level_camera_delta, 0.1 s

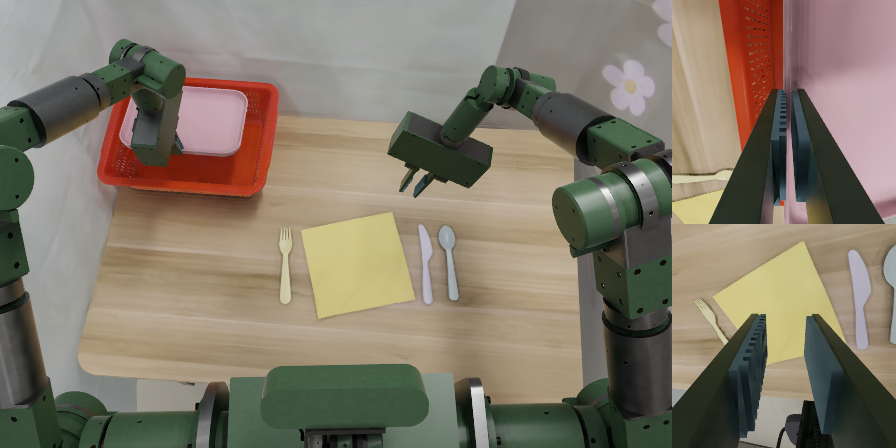R 141 974 439, -29 95 -13, 92 25 -30, 21. L -301 997 528, 0 100 1, 9 -1 100, 4. Camera 1176, 0 94 35, 100 0 0

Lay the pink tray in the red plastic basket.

R500500500500500500499 L500514500499500501496
